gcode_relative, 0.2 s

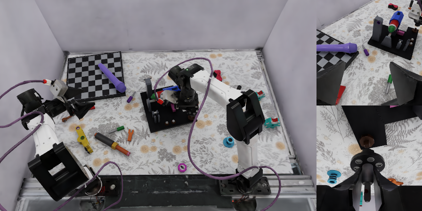R 319 -114 100, 1 1 -100, 100 0 1, 18. L 300 322 236, 65 -75 -9, -75 -66 1, 80. Camera -181 24 963, 51 2 -86, 0 -100 -2

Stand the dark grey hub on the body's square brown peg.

T1 G91 G1 X-0.6 Y-0.6 Z-0.7 A0.0 B0.0 C0.0 S3.0
T2 G91 G1 X0.0 Y0.0 Z0.0 A0.0 B0.0 C0.0 S79.6
